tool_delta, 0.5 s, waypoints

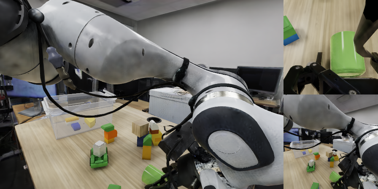R 57 332 331, -56 69 47, 64 0 77, 82. Camera 356, 1 23 97, 100 -5 0

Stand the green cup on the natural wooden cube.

R509497498500475501499
